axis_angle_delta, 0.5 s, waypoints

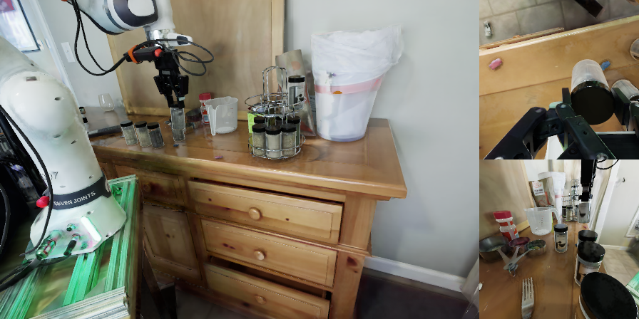R 276 225 163, 0 0 -100, -58 82 0, 46. Camera 227 -597 354, 26 85 -46, 94 -33 -9

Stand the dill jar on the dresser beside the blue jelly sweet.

position: 0.1 0.1 -3.9; rotation: 0.07 0.99 0.13 0.3; gripper: 0.6
